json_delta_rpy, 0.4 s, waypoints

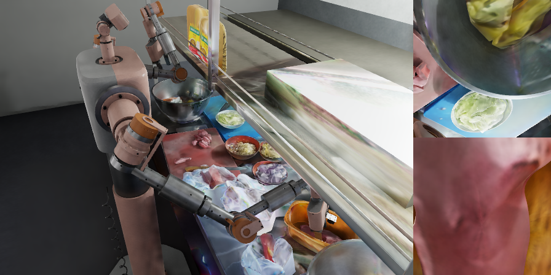R 605 -534 31, 17 -21 -96, -77 -64 0, 73. L 305 453 361, 28 2 -96, 62 76 19, 78. Camera -67 -1056 962, 31 77 -56, 93 -37 0

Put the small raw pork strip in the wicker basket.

{"right": {"position": {"x": 1.8, "y": 25.0, "z": 63.9}, "rotation": {"roll": -3.6, "pitch": -3.4, "yaw": 5.7}, "grip": 0.91}}
